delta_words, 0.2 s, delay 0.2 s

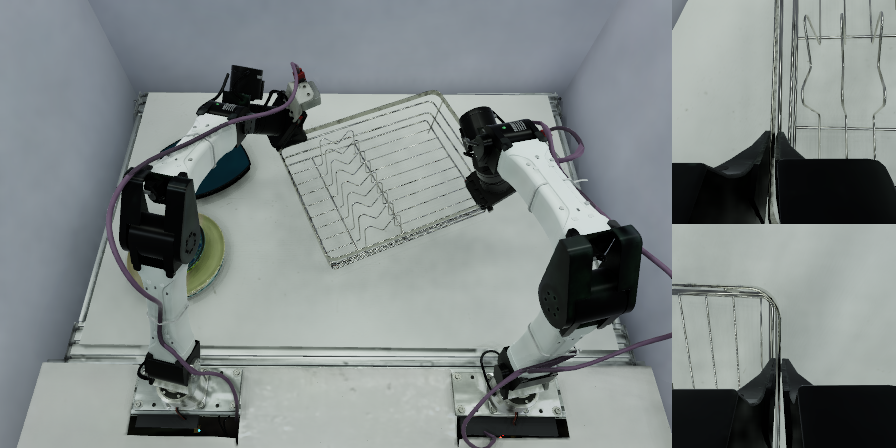R 296 803 500, 40 88 24, 41 6 -91, 4. L -75 802 674, 73 55 40, 41 11 -90, 4. Camera 962, 0 87 49, 100 0 0

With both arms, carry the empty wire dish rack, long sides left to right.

R left 47 down 14 near 50 tipnear 3 cw 13 tipleft 4 close 4 L right 1 down 8 away 26 cw 14 tipright 2 close 4
